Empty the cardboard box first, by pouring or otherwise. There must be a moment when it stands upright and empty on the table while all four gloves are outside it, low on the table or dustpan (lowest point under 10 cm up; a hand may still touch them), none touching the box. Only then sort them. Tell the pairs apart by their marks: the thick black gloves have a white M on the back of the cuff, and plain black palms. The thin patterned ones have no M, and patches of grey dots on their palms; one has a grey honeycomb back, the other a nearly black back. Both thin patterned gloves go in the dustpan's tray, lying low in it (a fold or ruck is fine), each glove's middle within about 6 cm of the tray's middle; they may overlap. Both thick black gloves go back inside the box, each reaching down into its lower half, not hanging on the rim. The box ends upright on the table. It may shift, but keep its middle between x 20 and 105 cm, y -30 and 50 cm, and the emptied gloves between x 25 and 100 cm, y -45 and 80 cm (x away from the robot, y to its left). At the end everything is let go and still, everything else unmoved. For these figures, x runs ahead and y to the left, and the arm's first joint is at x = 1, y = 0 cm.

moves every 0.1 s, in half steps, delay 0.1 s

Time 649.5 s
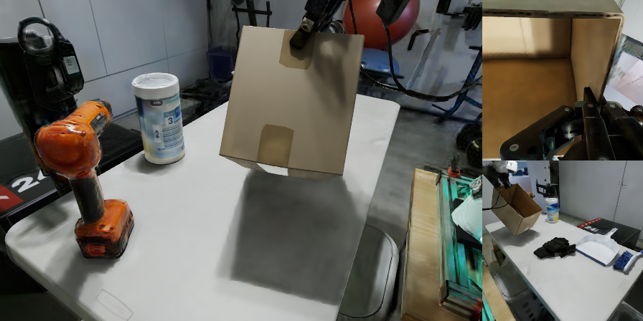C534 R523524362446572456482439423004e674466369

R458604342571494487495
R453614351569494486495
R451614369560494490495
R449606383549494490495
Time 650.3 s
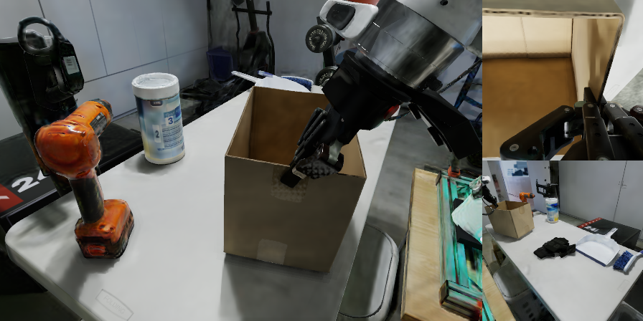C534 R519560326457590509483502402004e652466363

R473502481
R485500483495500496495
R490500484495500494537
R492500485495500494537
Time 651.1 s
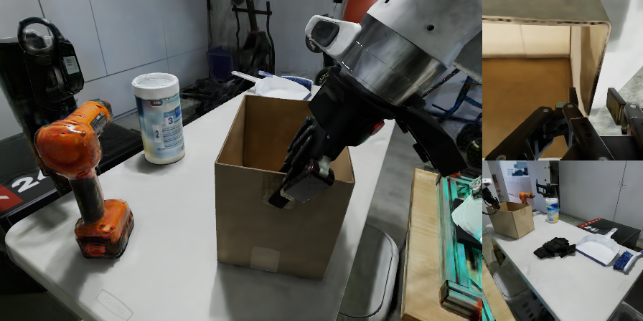C534 R516562324458590507483500401042e645467367

R496492499
R498496499
R502498501
hold
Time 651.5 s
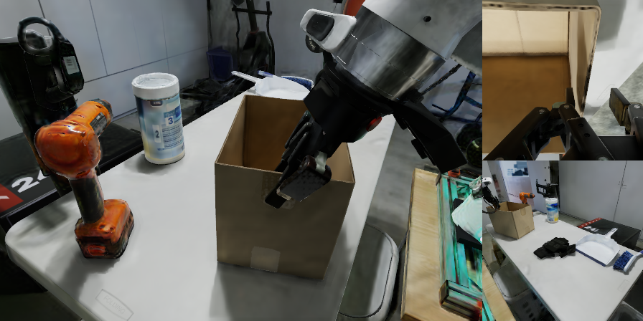C534 R515560323458591507483500402042e643467368

hold
hold
hold
hold
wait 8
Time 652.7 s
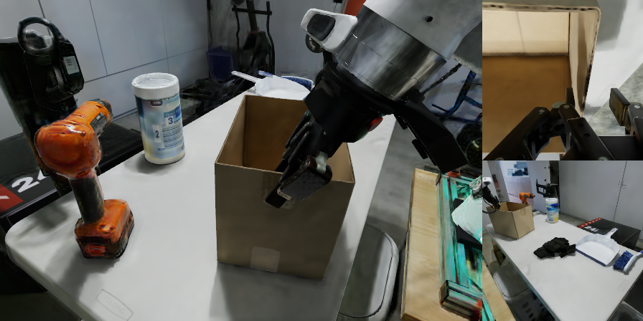C534 R515560324458591508483500402042e643467368

hold
hold
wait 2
R498474499
R498446499
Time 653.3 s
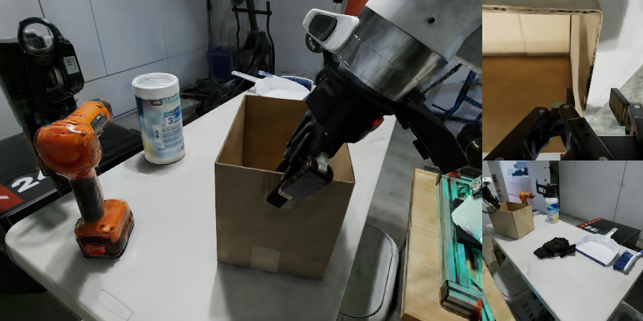C534 R515560324458591508482500402042e645467367

R501404509498498499500
R504370520501498496500
R516368549502498492500
R526378571501500490500
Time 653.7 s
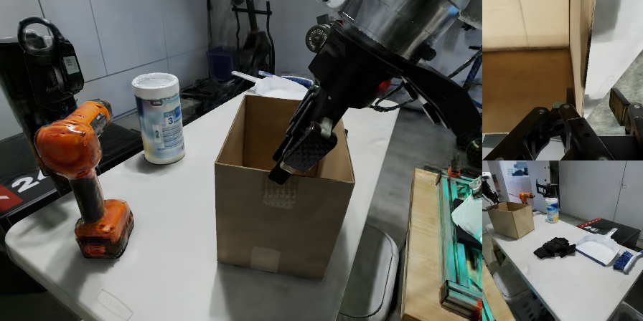C534 R516547326460591507479499402042e651466363

R540416607499500485500
R549448635497500482500
R555480656498500480500
R559500664497500482500
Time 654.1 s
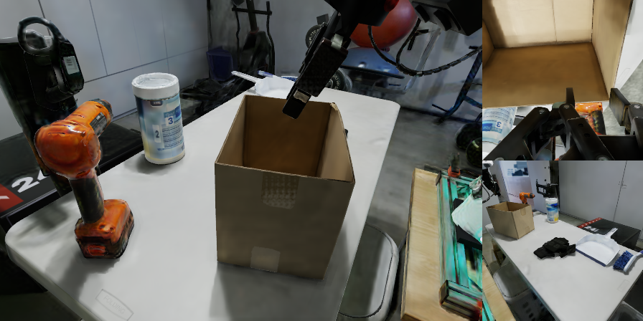C534 R521536342466594508476499403042e660466360

R563516665497500482500
R568524664497498484500
R568528662497498484500
R569532660496498486500
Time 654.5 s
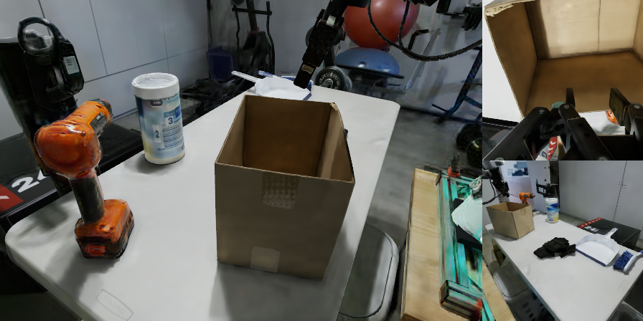C534 R530536371475596507472500404042e666466361

R565536659496498486500
R565540659496498486500
R562546660496498486500
R562550662496498486500
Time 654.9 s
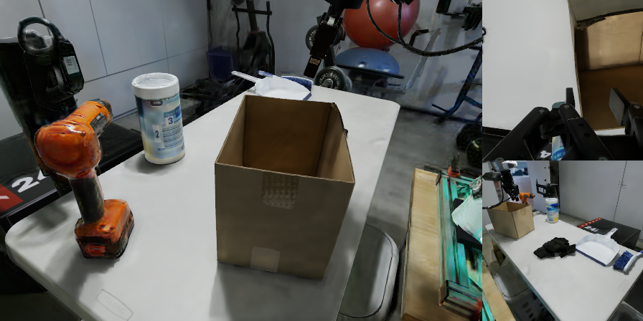C534 R539540396480598506470499405042e668466363

R560556662496498486500
R558562661497496484500
R554570662497496484500
R549578662497496482500
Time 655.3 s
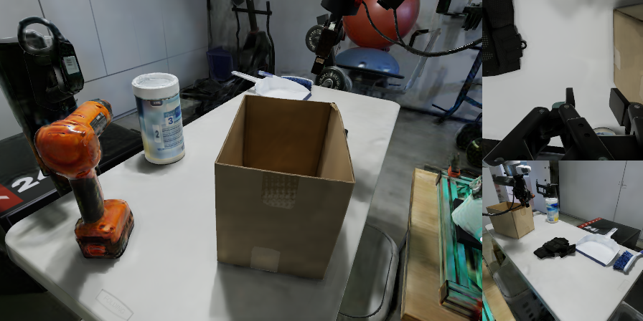C534 R549547420485599503467498406042e666465367

R545588661497498482500
R542596660497498482500
R534606658499496485500
R529614654498496487500
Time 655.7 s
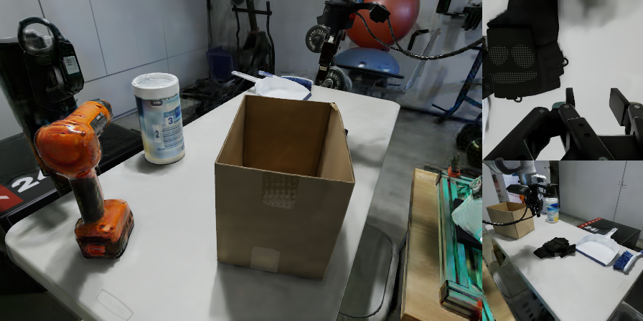C534 R558558441493600501464498407042e659464375

R523624646498496487500
R519632638498496487500
R512624615499494491500
R504612594500492494500
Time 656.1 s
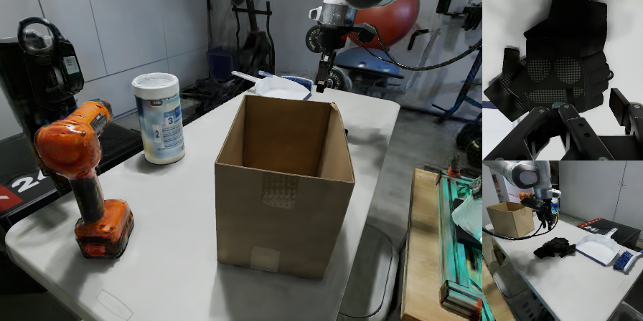C534 R564575460498600498462498408042e650465385

R497578564501492496500
R491546541503492497500
R490522526505492497500
R490512520505492497500
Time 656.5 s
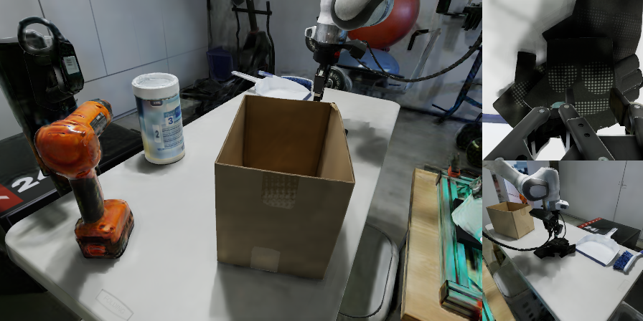C534 R565583465498600497462497408042e645467392

R492510518505492497500
R493512517503492497500
R493514515503492499500
R493514510
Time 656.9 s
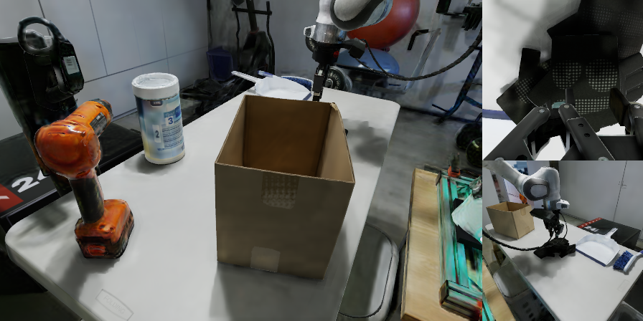C534 R564583467499600499464499407042e644467393

R494510506
R497504503
hold
R501496498
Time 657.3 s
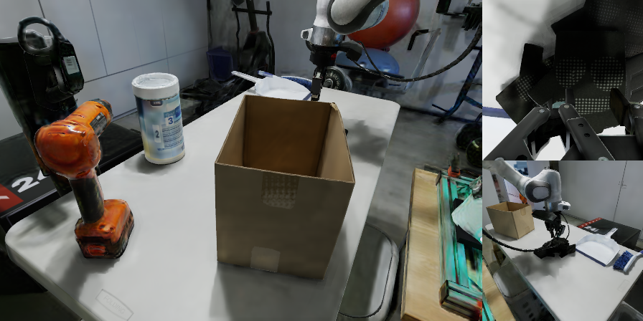C534 R564585468499600499466499406042e643468394

R503496497
R503498497
R503498497
R503498497
R503498497
R503498497
R503498497
R503498497
R503498497
R503498497
R503498497
R503500497
R504500495
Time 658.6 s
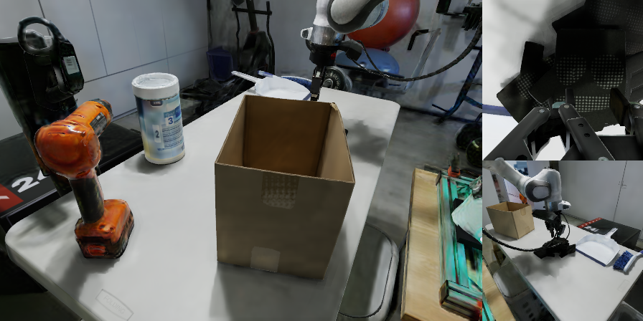C534 R563584468499600499466499406042e643468394

R503502497
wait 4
R503514497
R506530494501498498500
R507554492
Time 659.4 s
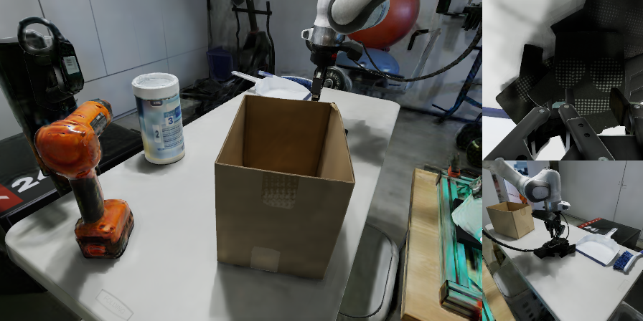C534 R565586467500600499466499406042e643468394

R504572495500496500500
R500582500
R498586506
R495574509
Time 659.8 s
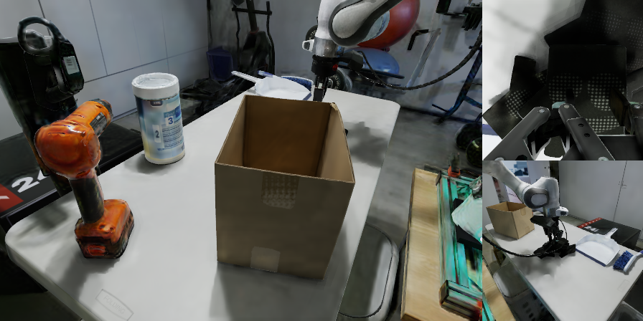C534 R566595465500600498467498406042e642468396

R493562510
R491542510
R493534508
R494530506503496499461
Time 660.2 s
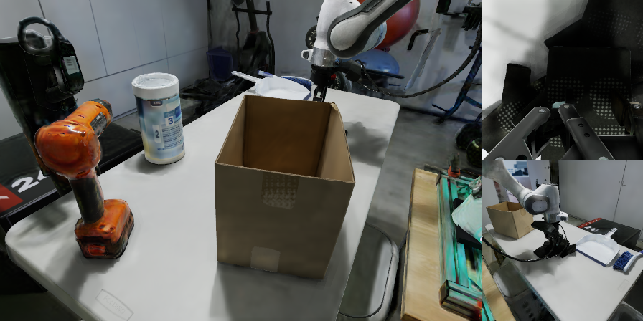C534 R566599465500600498466498406042e640469398

R494528506503496499461
R494530506503496499464
R497530510503498499475
R498530508501498498485
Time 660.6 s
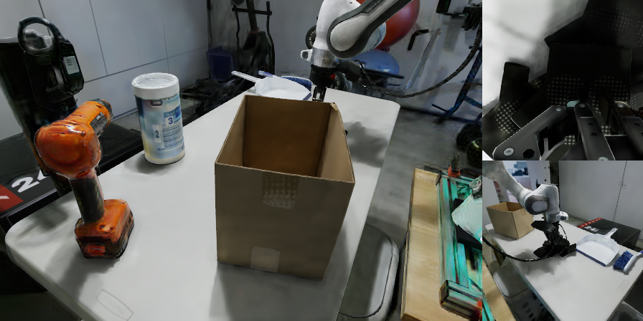C534 R566599465500600500467499405012e639469398

R497528503500498500490
R497508503500500500490
R497490503500500500490
R496452507
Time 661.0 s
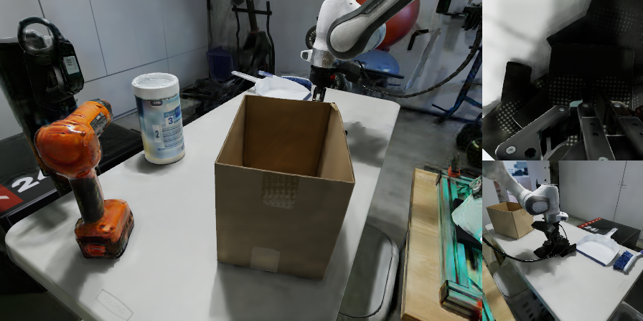C534 R565599466499600500468500405012e640469398

R496414511
R494378519
R494352525
R492358525
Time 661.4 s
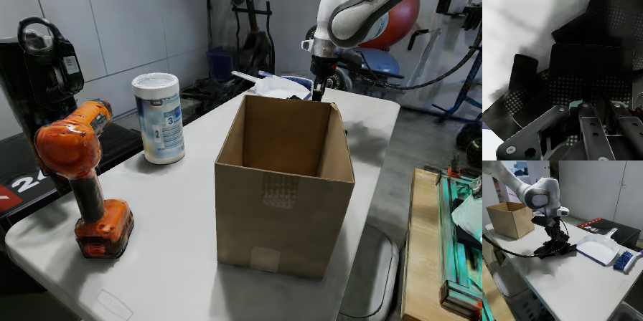C534 R565587468499600500467500406012e643468395

R493372523
R494416513
R496452507
R496480501
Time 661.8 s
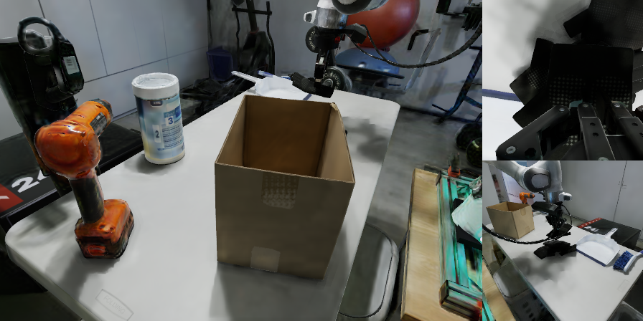C534 R564572471499600502467501406012e646466391

R498490499494498498490
R496492501
R493494502
R494498505
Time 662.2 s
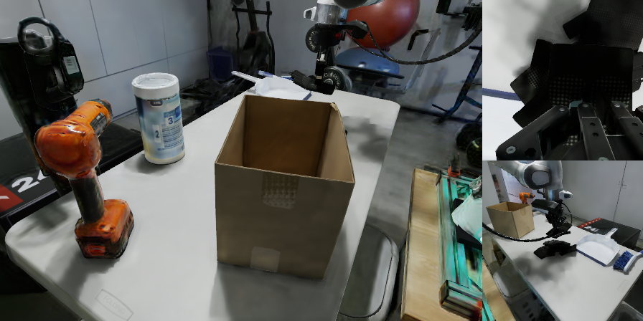C534 R564571470500600500468500405012e646467391

R497500503
R499502502
R500502500
hold
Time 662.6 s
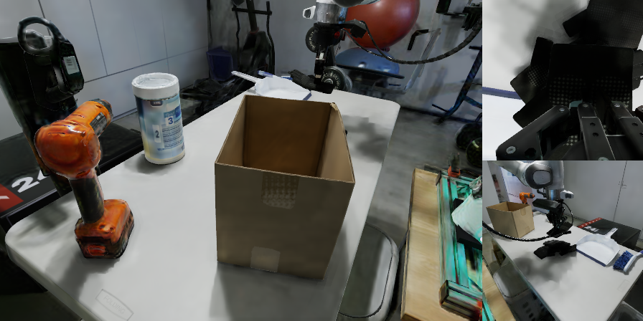C534 R564571471500600499468499405012e646467392

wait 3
R492478518
R487458540
R475430580
R466414615
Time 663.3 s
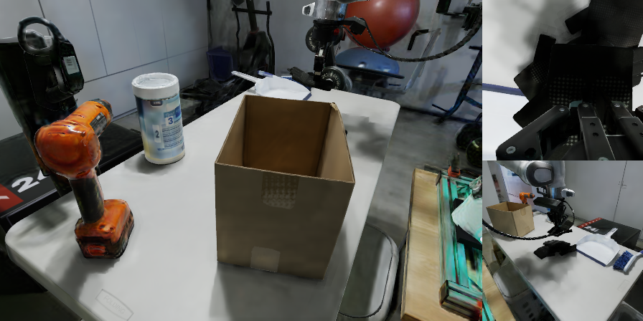C534 R563566474499600499468499405012e644468394

R456418646
R450432665501500498490
R445474673
R440508676
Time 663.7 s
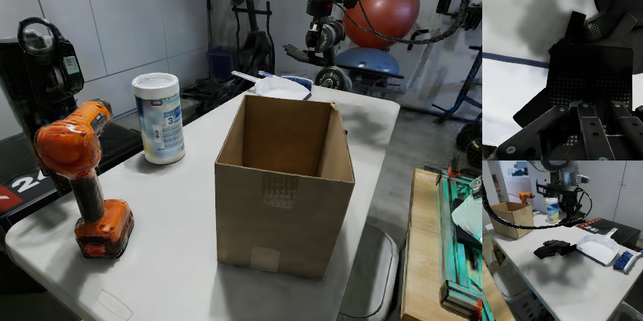C534 R558553494498600500468499405012e638473404

R441562666
R443598654
R451636629
R458656606503500499490
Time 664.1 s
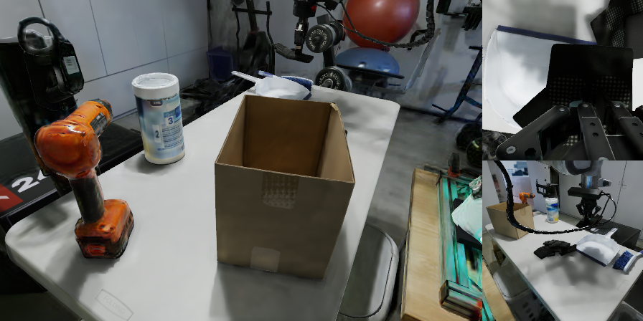C534 R552564515499600499468499405012e627485420

R465662583
R468660568
R474640550506500502490
R479622540506500502490
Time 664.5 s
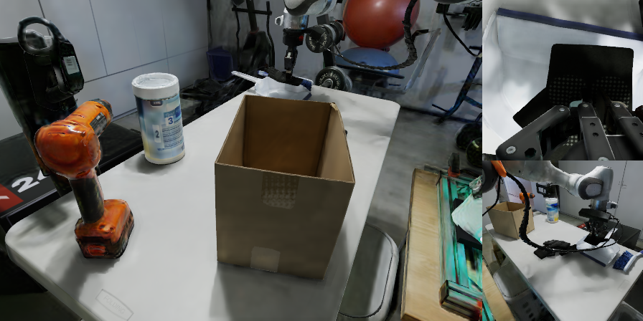C534 R549589524500600498468498405012e620498431

R485584529506500502490
R486556523508500502490
R488526517508500502490
R491506516508498502490
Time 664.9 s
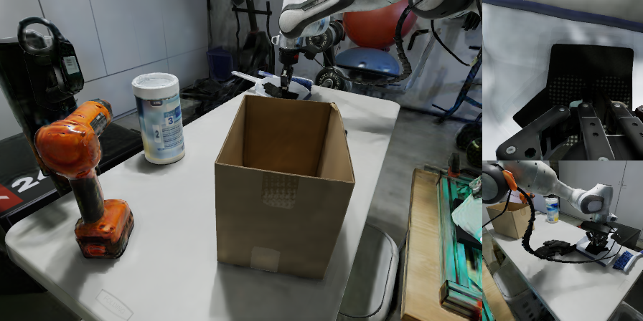C534 R548601526500600497467498405012e618504434

R491498514506498502514
R492498512506500502509
R493500510506500502509
R495502509
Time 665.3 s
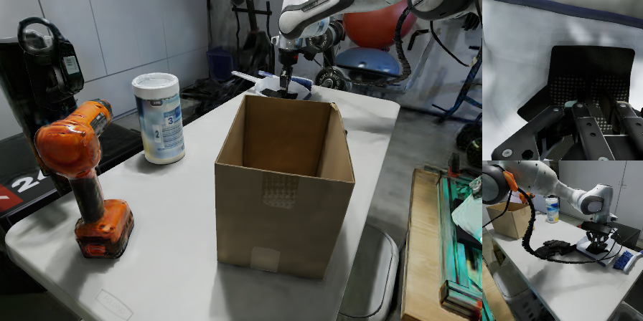C534 R548601526500600498468498405022e618504434

R495504509
R496504505
R497504501
hold
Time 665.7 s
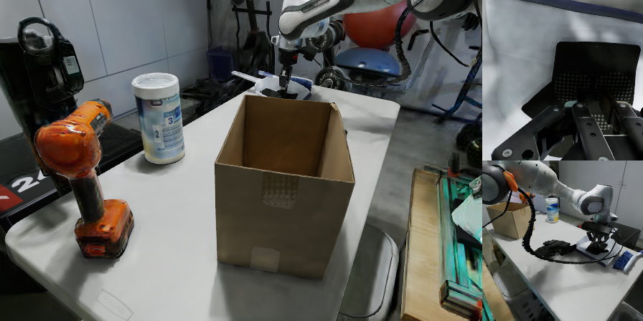C534 R547601528499600500468500405021e618505434

hold
hold
hold
hold
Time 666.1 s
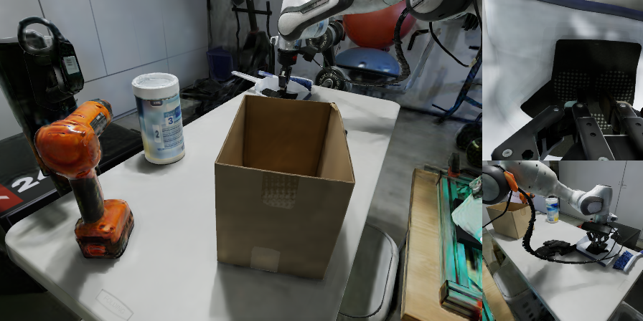C534 R547601528499600500468500405021e617504433

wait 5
R502482492500502500500
R502466488500504500500
R504446459500524500521
R508430427498544499521
R513424385499568497518
R517424352497586497507
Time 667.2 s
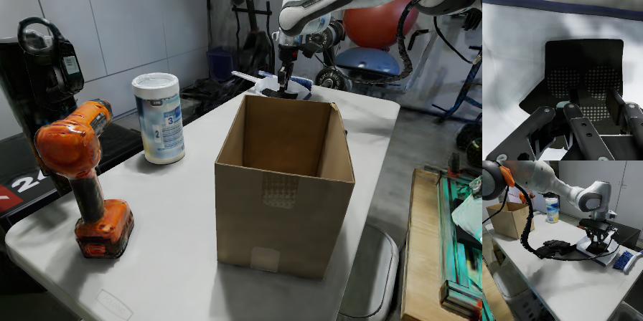C534 R546595523498600501454500411042e619498429

R523434327499600497500
R529444314499608497500
R535460312498612499500
R538470313498612499500
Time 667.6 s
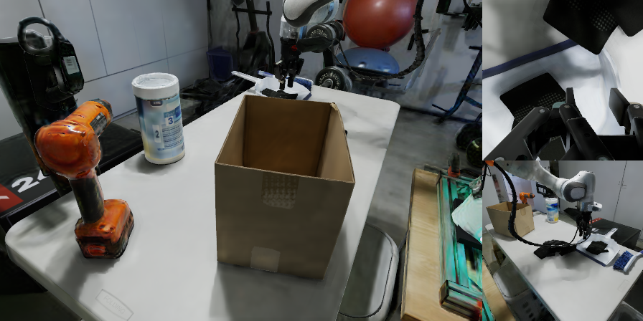C534 R546587503500600500421500439041e621486417

R539486325500610500500
R535498335500606500500
R532510365500588500500
R528518391503570499500
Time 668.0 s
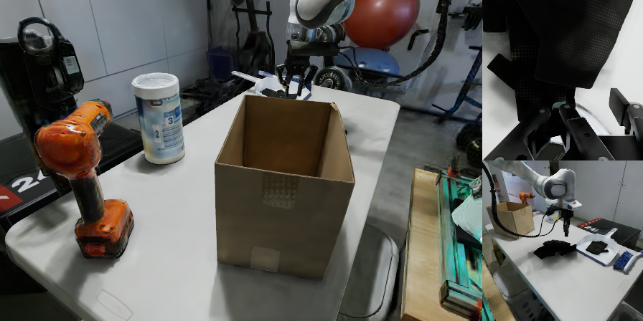C534 R548586476499600499400499493041e629475403

R523514434503544499500
R519506468503524499500
R514496490503512499500
R508492501504508499500
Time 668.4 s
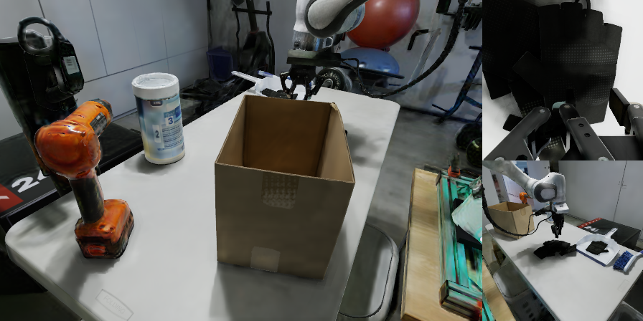C534 R551589468499600498400499510041e633472398

R504490499504506499500
R503490499
R503492497
R503494499
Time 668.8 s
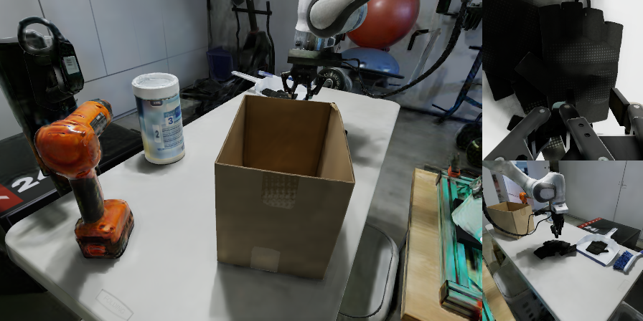C534 R551588468498600499401499513041e634471398

hold
hold
hold
hold
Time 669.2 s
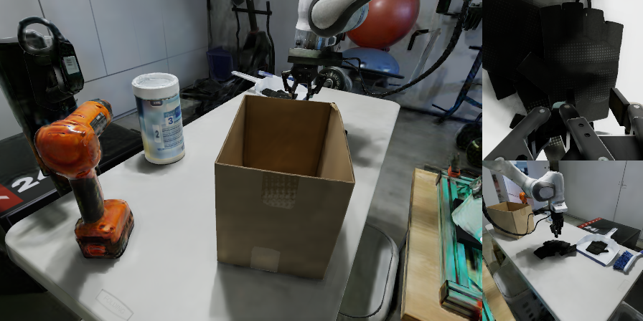C534 R551587467499600500401499513041e634471397

hold
R501516498498498499500
R502530494499496497500
R504552493
R502570492500494500500
R499580496500494500500
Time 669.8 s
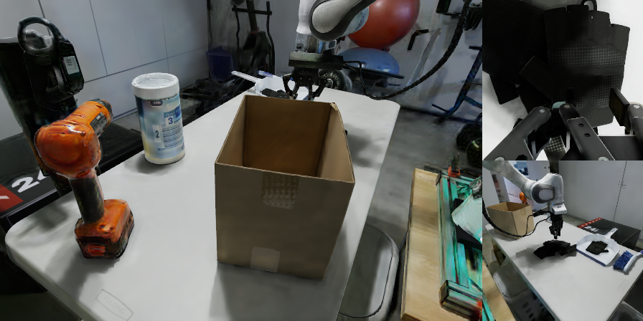C534 R553592466500600500401500512041e633471398

R497582497500492500500
R496568501498494499500
R493556502498494499500
R492536504497494501500
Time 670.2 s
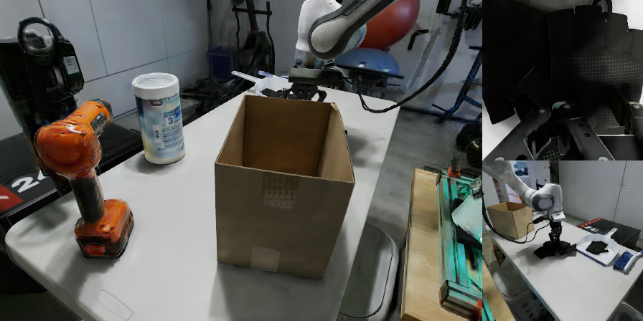C534 R554601465501600501401501512041e630473399

R491528503497494501500
R492522504497494501461
R493522502497496501461
R493522502497496501465
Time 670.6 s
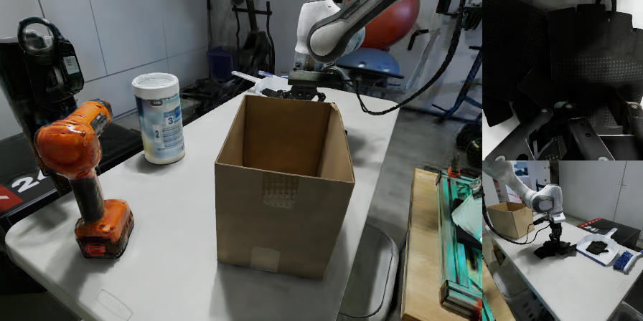C534 R553601466500600501401500511027e629473400

R493524502497496501475
R496524501497496501485
R496522499
R498502499
